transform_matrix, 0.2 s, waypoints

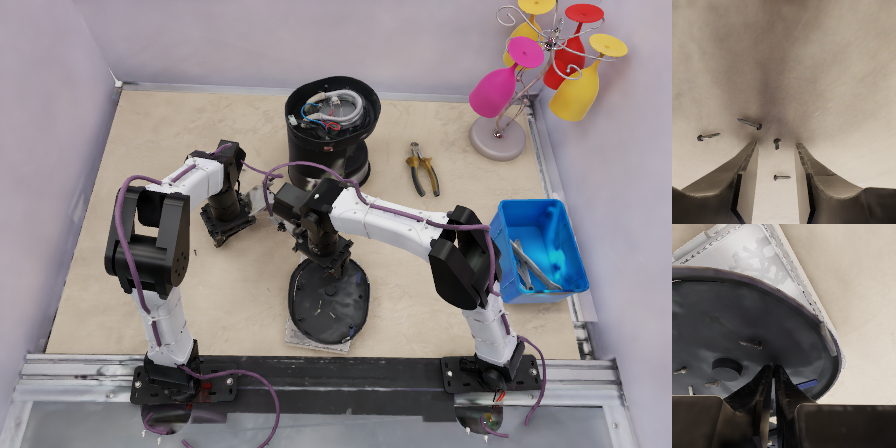R 207 4 60, 0 -2 -100, 76 -65 1, 4. L 316 265 14, -1 0 -100, -87 -49 1, 25. Camera -146 61 956, 46 -6 -88, -4 -100 5
right matrix: 0.650 0.760 -0.003 0.207 0.760 -0.650 -0.016 0.004 -0.015 0.008 -1.000 0.060; gripper: 0.004
left matrix: 0.489 -0.872 -0.010 0.316 -0.872 -0.489 0.004 0.265 -0.009 0.006 -1.000 0.014; gripper: 0.025

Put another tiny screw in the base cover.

right matrix: 0.650 0.760 -0.004 0.207 0.759 -0.650 -0.016 0.004 -0.015 0.007 -1.000 0.060; gripper: 0.000
left matrix: 0.491 -0.871 -0.010 0.315 -0.871 -0.491 0.002 0.265 -0.006 0.008 -1.000 0.014; gripper: 0.026
